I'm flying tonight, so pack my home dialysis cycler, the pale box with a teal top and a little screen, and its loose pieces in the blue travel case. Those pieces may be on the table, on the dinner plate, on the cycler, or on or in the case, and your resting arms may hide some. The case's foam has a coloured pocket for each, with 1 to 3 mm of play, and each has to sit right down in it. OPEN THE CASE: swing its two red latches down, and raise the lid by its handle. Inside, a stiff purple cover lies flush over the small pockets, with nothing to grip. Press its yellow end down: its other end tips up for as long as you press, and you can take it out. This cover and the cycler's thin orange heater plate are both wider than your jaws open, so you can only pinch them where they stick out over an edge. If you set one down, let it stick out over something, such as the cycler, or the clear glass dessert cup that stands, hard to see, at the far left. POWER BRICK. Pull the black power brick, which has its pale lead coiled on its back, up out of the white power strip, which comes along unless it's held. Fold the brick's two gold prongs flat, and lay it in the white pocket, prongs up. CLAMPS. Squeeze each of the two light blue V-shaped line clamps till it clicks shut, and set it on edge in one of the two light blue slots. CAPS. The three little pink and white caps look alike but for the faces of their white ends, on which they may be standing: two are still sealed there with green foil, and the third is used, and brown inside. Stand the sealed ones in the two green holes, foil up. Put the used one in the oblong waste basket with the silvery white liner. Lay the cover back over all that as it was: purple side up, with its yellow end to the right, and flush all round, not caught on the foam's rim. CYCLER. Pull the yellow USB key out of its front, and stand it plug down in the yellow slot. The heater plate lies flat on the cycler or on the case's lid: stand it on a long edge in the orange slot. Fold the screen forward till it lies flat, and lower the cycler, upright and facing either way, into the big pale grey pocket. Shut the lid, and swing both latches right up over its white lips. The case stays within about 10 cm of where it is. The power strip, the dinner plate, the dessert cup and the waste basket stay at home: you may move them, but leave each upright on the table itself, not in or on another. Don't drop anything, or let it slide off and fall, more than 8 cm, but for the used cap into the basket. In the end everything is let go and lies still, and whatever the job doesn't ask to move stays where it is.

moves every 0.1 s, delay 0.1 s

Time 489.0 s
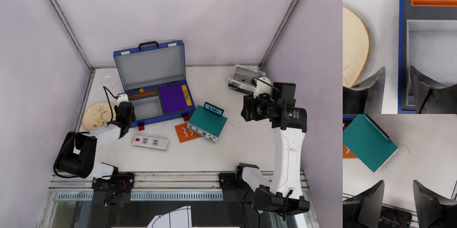C560 R575672354481571568597501526043 L432726386479555581597503523036

R483517518503486502500 L505492501499502497500
R481520520503484502500 L503488501
R475522525505480502492 L502476502
R473520529507477502492 L501465502
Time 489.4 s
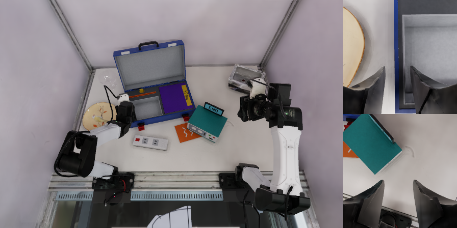C560 R572677357475570566594503533042 L433727385482558580598503520036

R475517527507479502494 L501465502
R474518528508477503495 L500463500
R473518530509476503495 L499466497
R475517526508478503500 L499473495
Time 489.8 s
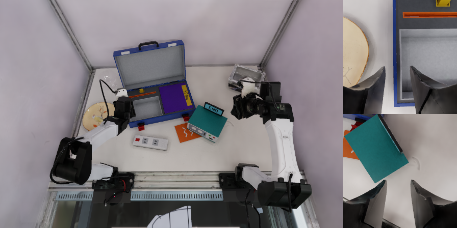C560 R566684364462568562587504549033 L433717387483556581598501520036

R472519527507476503500 L504471495499503499500
R471519527508475504500 L509472494499507499500
R473517523508477504500 L510477494499508499500
R472520523508477504500 L517480494500514499500
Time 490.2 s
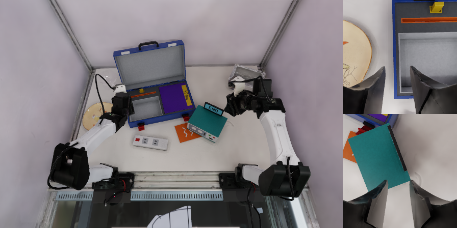C560 R559691372448565556576505565032 L434709386485556581598501518036

R470520524508475504500 L522485493501518500500
R472517522508477504500 L522489493501518500500
R476516518507480504500 L528488493501522499500
R479509514507483504500 L531489492501525499500
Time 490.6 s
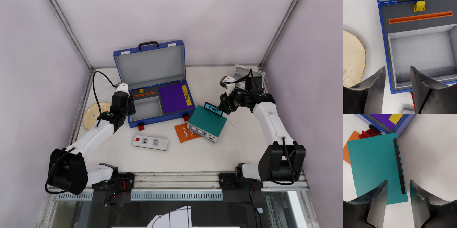C560 R553698379437562547563505578032 L439705385496556583600500505036

R483502508507487503500 L536488491502529499500
R486501504505490503500 L539486490503531499500
R490497501504493502500 L541485489503532498500
R492497499503494502500 L541484490503532498500
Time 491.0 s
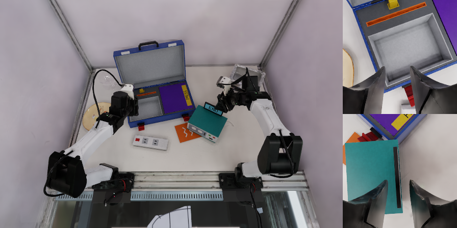C560 R550701382432559544556502583032 L447704383516556581598499481036

R492498498502495502500 L541483490503533498500
R492498498501495502500 L542481490504533498500
R494498498501496502500 L543481490504533498496
R496499499 L543485489503533498500
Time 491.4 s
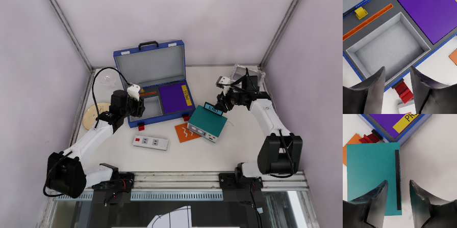C560 R549700382430558543553501585032 L457701381539554574589498454036

R498500499 L542487488502534498500
L541486487502534498500
L541485486503534497500
L542485485503534497500
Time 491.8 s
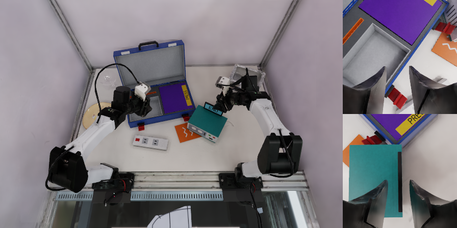C560 R548700382429556542551501586032 L467698380560553560572498431033

L541486484503534497500
L540486483502534497500
L539486482502534497500
L539486481501534497500
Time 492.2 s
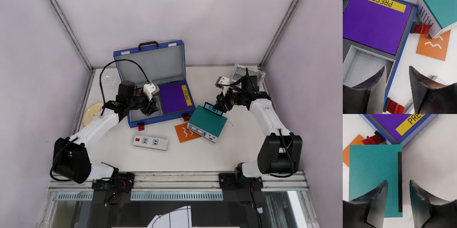C560 R548700382429556542551501586032 L478695378575551542549498413033

L538487480501534497500
L537487479501534497500
L526491480500525497500
L523491479499524497500
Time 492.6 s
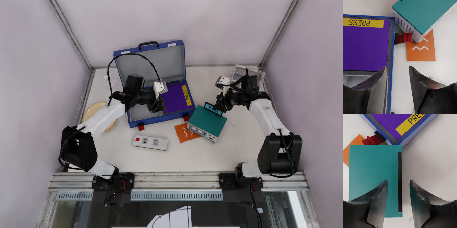C560 R548700382429556542551501586032 L488692377585549520523500403033

L520492480499522497500
L522490482499522497500
L516493484498517498500
L513495482497515498500
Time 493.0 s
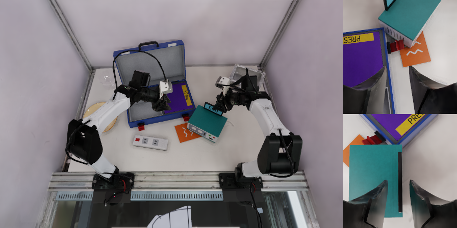C560 R548700382429556542551501586032 L494690375587548506505502400033

L511494483497514498500
L512494484498514497500
L513494484497514497500
L512494484497513497500
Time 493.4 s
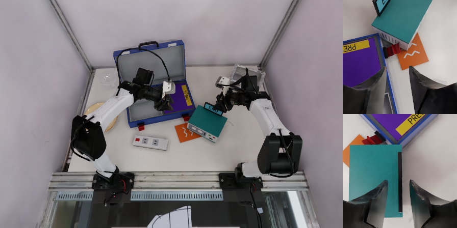C560 R548700382429556542551501586032 L497690374587548497495503400033

L512493485497513498500
L510493485497511498500
L507494485496509498500
L503495485496507498500
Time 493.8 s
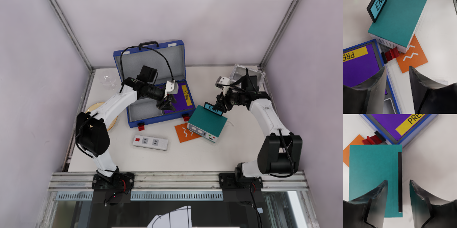C560 R548700382429556542551501586032 L500689374587548490487504401033

L502496487496505497500
L503495488496504497500
L503495489496504497500
L502496490496503498500
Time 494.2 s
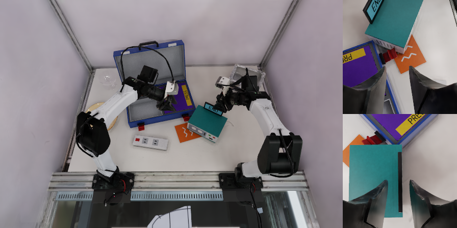C560 R548700382429556542551501586032 L500689372587548488485503401033

L502497493497503498500
L501497496
L501498499
hold
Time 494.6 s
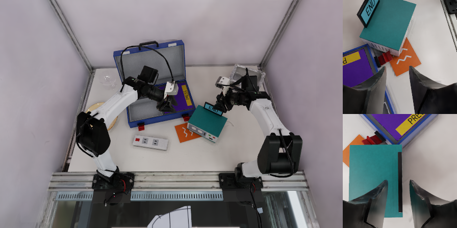C560 R548700382429556542551501586032 L501688370587546484482500402033

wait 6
R500506500
R500511501499500499500
R499516501
R498518502
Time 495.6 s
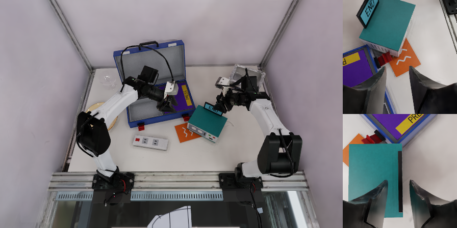C560 R548701382429557542551501586032 L501688370588545483481500402033

R497517503
R497516505
R498510505
R498509505
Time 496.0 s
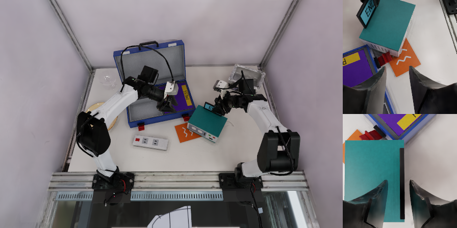C560 R547707382429558540551502586032 L501688370588545483481500402033

R499508505
R498509504
R499511503
R499511503
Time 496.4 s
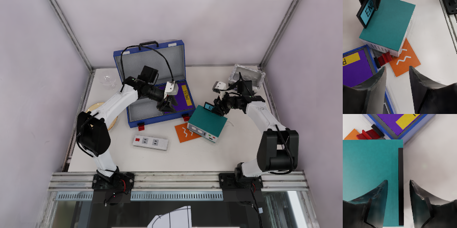C560 R547709382430558541551501586032 L501688370588545483481500402033

R499510503
R499507503
R499504503
R499502503
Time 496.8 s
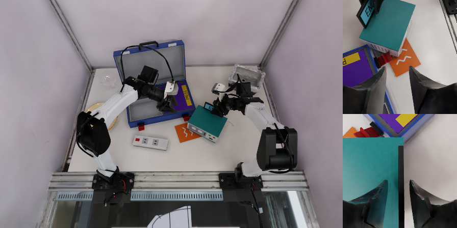C560 R547712382430558541551501586032 L501688370588545483481500402033

R500501502
R500502501
R500502501
R500502501
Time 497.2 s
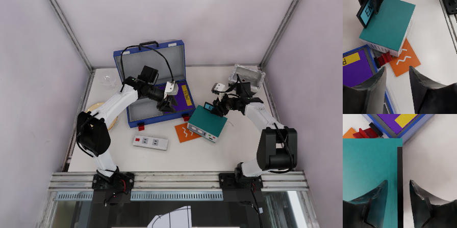C560 R547712383430558541551501586032 L501688370588545483481500402033

hold
hold
hold
hold
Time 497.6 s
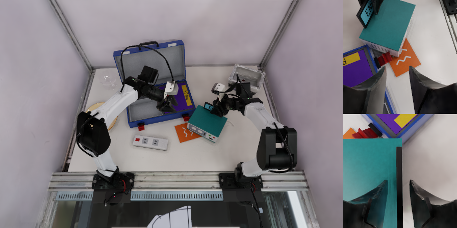C560 R547712383430558542551501586032 L501688370588545483481500402033

R500500500500500500468
R500500500500500500468
R500500500500499500481
R500500500501500500494
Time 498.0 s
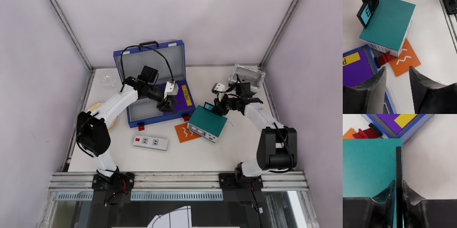C560 R546712383429557541551501586007 L501688370587545483482500402033

R500500500501500500494
R500500500501500500494
hold
hold
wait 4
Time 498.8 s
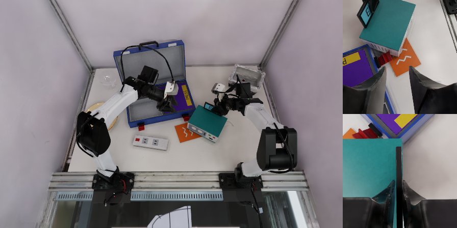C560 R546712383429557542551501586007 L501688370587546484482500402033

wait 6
R504492499
R507484498
R509475496
R510467494
R510462493500498500494
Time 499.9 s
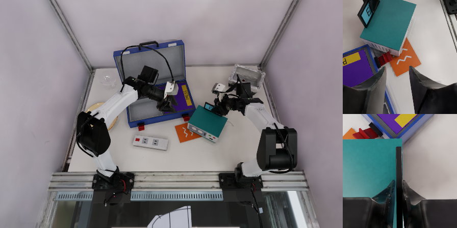C560 R547712382430558541551502586007 L501688370587546484482500402033

R507457492502496501494
R501456491504490502494
R496456491506486504494
R493458490507482505494
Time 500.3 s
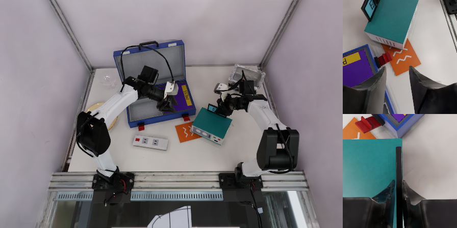C560 R551711379432563537551504586007 L501688370587546484482500402033

R490462489506480507494
R487469487504479509494
R485473486503479510494
R484477487502480511494
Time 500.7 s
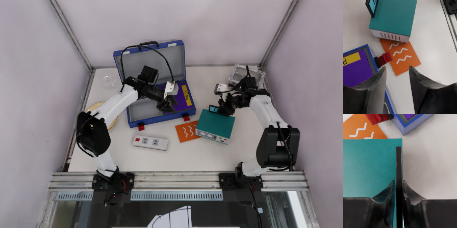C560 R552708377430566527536500593007 L501688370587546484482500402033

R483478488503481512494
R484481492503486512494
R485484494503490512494
R487487495502494512494
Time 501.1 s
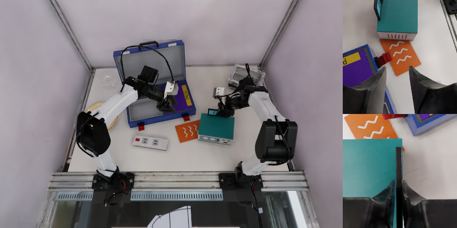C560 R551710375426566517522499598007 L501688370587546484482500402033

R488492495500496511494
R489492494499497510494
R490495494498498509494
R492496494498498508494
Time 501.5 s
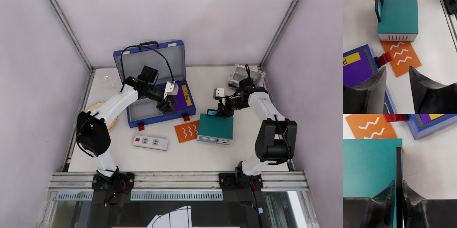C560 R550711375424563516519498598007 L501688370587546484482500402033

R492498495498498508494
R493500495498498507494
R494502495498499506494
R494504494497499505494
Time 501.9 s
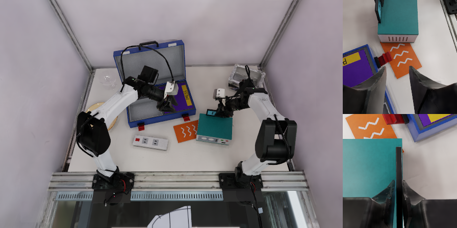C560 R549711375422561517519498598007 L501688370587546484482500402033

R495503494497499504494
R497502493496499503494
R497502493496499502494
R497502493496499502494
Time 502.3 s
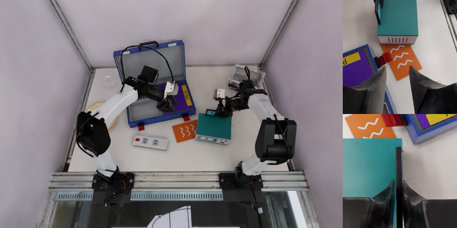C560 R548712375421559517519497598007 L501688370587546484482500402033

R497502493496499502494
R497502493495499502494
R497502493495499502494
R497502493496499502494
R498501494496499502494
R499501494497499501494
R499501494497500501494
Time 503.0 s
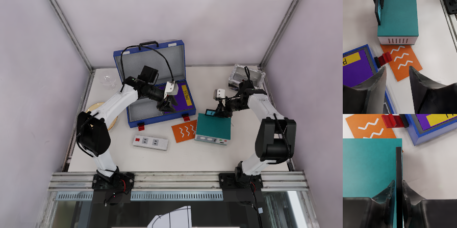C560 R548712375420558517519498598007 L501688370587546484482500402033

R499501494497500501494
R499501494497500501494
R499501494497500501494
R499501495497500501494
R499501495497500500494
R499501495497500500494
R500501495497500500494
R500501495497500500494
R500501495497500500494
R500501496497501500494
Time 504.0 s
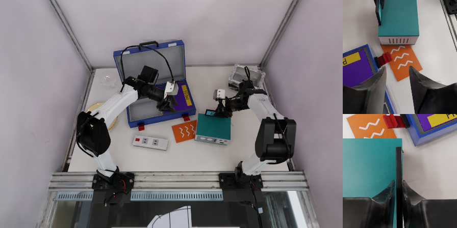C560 R548712375420557516518497598007 L501688370587546484482500402033

R500501496497501500494
R500501497497501500494
R500501497497501500494
R500501497
R500501497
R500501498
R500501498
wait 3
R501501499498501500524
R501501499499501500524
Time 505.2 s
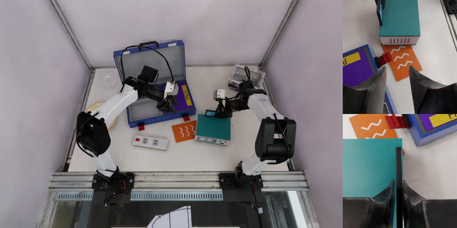C560 R547712374419557515518499598008 L501688370587546484482500402033

R501501500499500500521
R501496509507500499500
R501495510508499499500
R501495510507499499500
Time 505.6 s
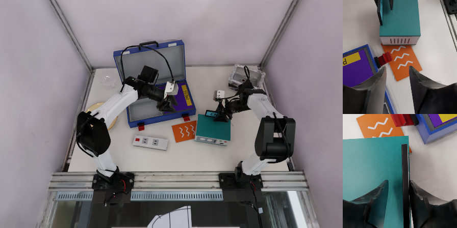C560 R547713372419558511519507598030 L501688370587546484482500402033

R501495510507499499500
R503490509507499499500
R504485509507500499500
R507473508507500499500
R509462508507500499500
R511451507507499499500
R512448506508499499500
R521450502507499499500 L513502500
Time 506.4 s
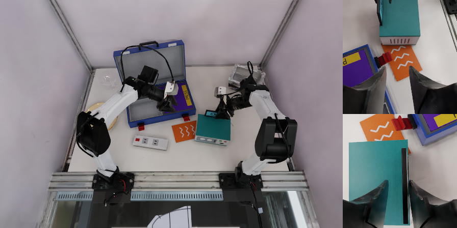C560 R548706372419558511519507598030 L501688370587546484482500402033

R528454498506499500500 L525504501
R531460496506499500500 L532506502
R527467494505501500500 L539508504
R521474493503502500500 L541507507500497500500
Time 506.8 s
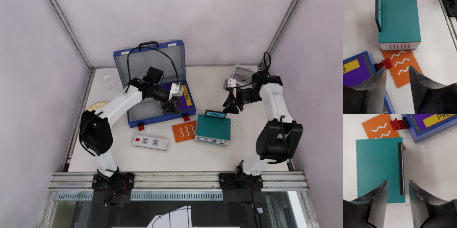C560 R555694373420558515521504598030 L506689369587545482479500402033

R519476494502503499500 L545506509500496500500
R517478496504508498500 L547505509500496500500
R514480497504511497500 L548505509500495500500
R512483496504514497500 L547505510500495499500
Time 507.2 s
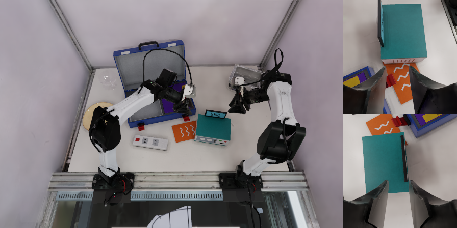C560 R561689369421558517526506596030 L521693370587546481479500402033

R511484495503517497500 L546506509500495499500
R512487497503519496500 L547505510500495499500
R513489500502520496500 L547505510501496499500
R515488501502522496500 L546504509501496499500
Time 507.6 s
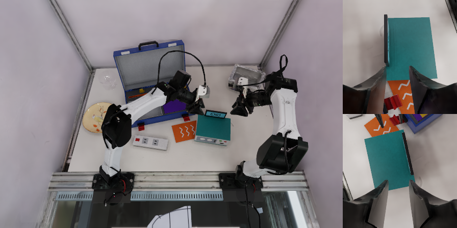C560 R562685365425560527539507592030 L536696371587546482480500402033

R516487500502525496500 L544505508500496500500
R517486499501528495500 L530503506500496500500
R516484498502528495500 L516501505500496500500
R517483500502529495500 L503500504499496500500
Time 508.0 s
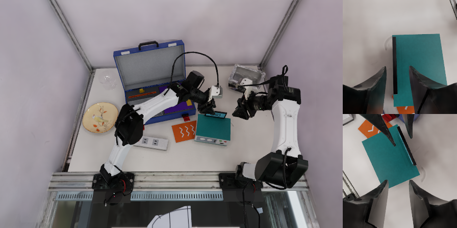C560 R565682361435564541558507581030 L548698372587546483480501402033

R518485501501530495500 L501497504500497500500
R520486501501530495500 L501497504
R519485501501530495500 L501497504
R518485501502528495500 L501496504
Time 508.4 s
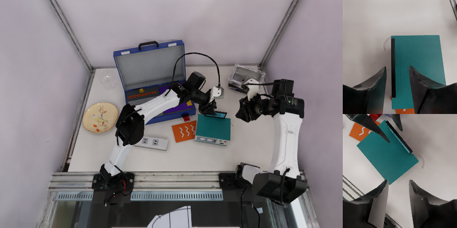C560 R568678357450568554577507563030 L549699371587547483481500402033

R517485503502526495500 L501496503
R516486505503523496500 L501496502
R514488509504517496500 L501497501
R514486510506515496500 L500498501
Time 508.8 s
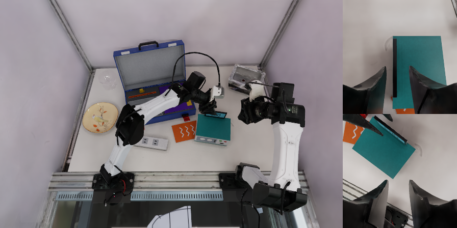C560 R570677353463572559588507546030 L549698372587547485482500402033

R513484509507514495500
R513481508507514495500
R512480507508515495500
R512480509508512496500
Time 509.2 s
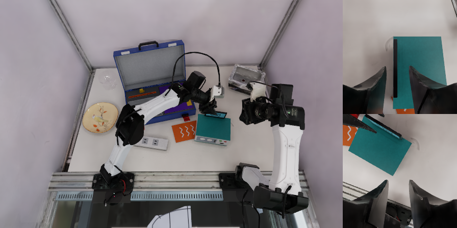C560 R572677351473575561594506534030 L549698372587546485483500402033

R510480510508509496500
R509480512509506496500
R508481512509504496500
R507482512509503497500
